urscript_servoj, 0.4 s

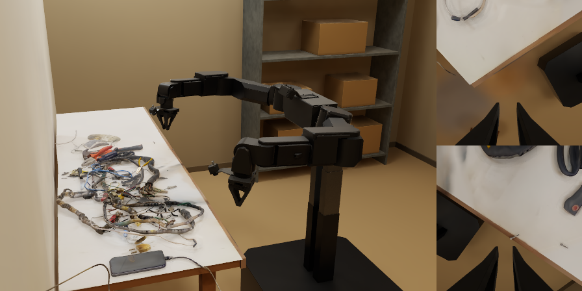R joints -95 50 91 -71 -94 17 89, 642 -342 130, 7 6 -100, 62 -78 0, 17. L joints 104 -64 -102 67 97 -31 -89, 583 475 138, 7 -6 -100, -55 -83 1, 21. Torso joints 140. Base. Camera 1043 1708 798, -28 -90 -34, -95 30 0
servoj([-1.6665, 0.8797, 1.5834, -1.2447, -1.6324, 0.3022, 1.5588]) # right
rq_move(212) # right
servoj([1.8109, -1.1249, -1.7720, 1.1777, 1.7013, -0.5419, -1.5509]) # left
rq_move(202) # left
set_torso([0.140])
set_base([0.000, 0.000, 0.0000])

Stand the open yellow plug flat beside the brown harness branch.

rq_move(210) # right
rq_move(201) # left
set_base([0.020, 0.000, 0.0000])
